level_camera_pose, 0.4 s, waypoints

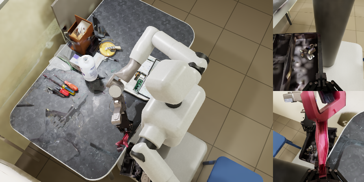R -50 1566 420, 21 65 -73, -96 27 -4, 14. L 54 1709 247, 19 57 80, 97 3 -26, 5. Camera 1649, 0 92 39, 100 0 0
R488891355521565427404527496014 L514927312519557580597503474005

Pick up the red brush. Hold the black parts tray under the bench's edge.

R486893364515576437405530513000 L519919306530557577592503462000
